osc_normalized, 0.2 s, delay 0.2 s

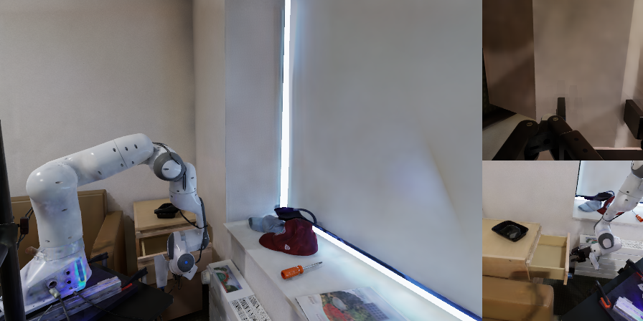R 494 19 -137, 49 70 -51, 30 42 86, 57. Camera -367 -834 579, 88 46 -13, 47 -88 1

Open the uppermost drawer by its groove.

[-0.025, -0.040, 0.083, -0.023, 0.015, -0.016, -0.31]
